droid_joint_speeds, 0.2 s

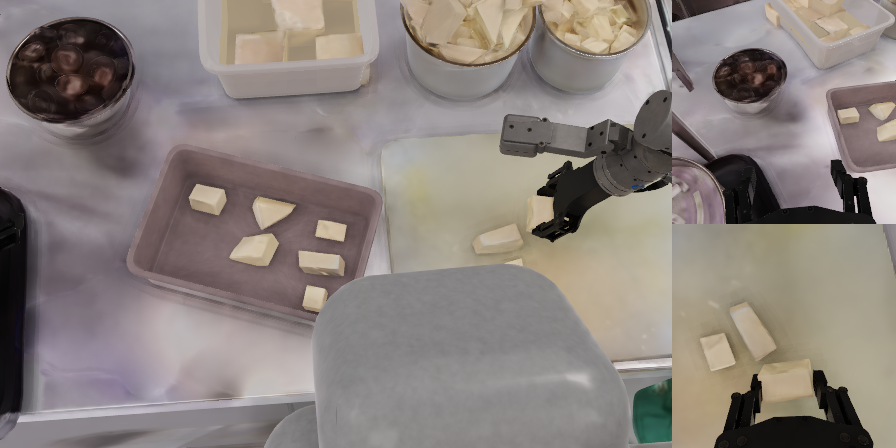R joints 74 66 -88 -104 32 45 51, 395 -210 77, 9 32 -94, 96 -27 0, 47. L joints 24 43 -57 -118 -15 58 -71, 360 439 233, 76 -31 -57, -37 -93 1, 72. Camera -32 81 1051, 40 -2 -92, -6 -100 0

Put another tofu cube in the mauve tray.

[0.15, 0.00, -0.03, 0.01, -0.24, -0.23, 0.36, 0.36, 0.00, 0.00, 0.00, 0.00, 0.00, 0.00, 0.00, 0.00]
